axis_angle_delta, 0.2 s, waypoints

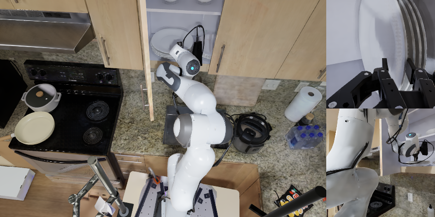R 725 126 725, 83 31 -46, -43 -17 -89, 31. Camera -340 19 1637, 57 10 -82, 18 -98 0

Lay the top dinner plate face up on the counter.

position: 0.2 -0.1 0.7; rotation: 0.37 0.03 -0.93 0.6; gripper: 3.1
